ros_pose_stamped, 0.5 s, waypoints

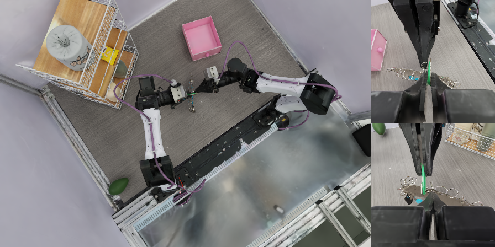R 276 -36 163, 32 93 -19, 94 -34 -3, 2. L 275 9 194, -32 -91 -27, -94 34 -2, 3. Camera 90 154 1181, 9 -6 -99, -58 -81 0
right_pose: {position: {x: 0.2757, y: -0.0361, z: 0.1634}, orientation: {x: -0.635, y: -0.438, z: -0.514, w: 0.375}}
right_gripper: {position: 0.0021}
left_pose: {position: {x: 0.2754, y: 0.0088, z: 0.1938}, orientation: {x: 0.453, y: -0.656, z: 0.353, w: 0.489}}
left_gripper: {position: 0.0032}

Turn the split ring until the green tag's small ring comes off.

right_pose: {position: {x: 0.2763, y: -0.0365, z: 0.1614}, orientation: {x: -0.637, y: -0.436, z: -0.517, w: 0.370}}
right_gripper: {position: 0.0000}
left_pose: {position: {x: 0.2696, y: 0.0202, z: 0.1921}, orientation: {x: 0.457, y: -0.646, z: 0.344, w: 0.505}}
left_gripper: {position: 0.0000}
